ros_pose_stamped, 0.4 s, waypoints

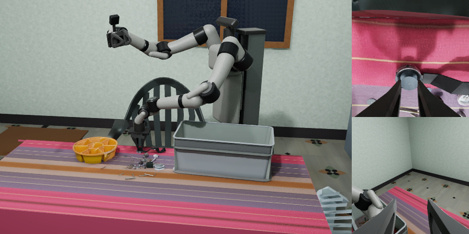R 529 43 560, -25 97 3, 96 25 -10, 37. L 484 51 31, 0 -1 -100, -89 46 0, 20. Camera 922 1757 829, -33 -88 -34, -94 35 0
right_pose: {position: {x: 0.5290, y: 0.0432, z: 0.5600}, orientation: {x: -0.454, y: -0.529, z: -0.410, w: 0.588}}
right_gripper: {position: 0.0370}
left_pose: {position: {x: 0.4839, y: 0.0513, z: 0.0311}, orientation: {x: 0.519, y: -0.854, z: 0.003, w: 0.004}}
left_gripper: {position: 0.0196}

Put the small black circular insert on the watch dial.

right_pose: {position: {x: 0.5292, y: 0.0430, z: 0.5601}, orientation: {x: -0.454, y: -0.530, z: -0.411, w: 0.587}}
right_gripper: {position: 0.0376}
left_pose: {position: {x: 0.4848, y: 0.0534, z: 0.0279}, orientation: {x: 0.517, y: -0.856, z: 0.004, w: 0.001}}
left_gripper: {position: 0.0161}
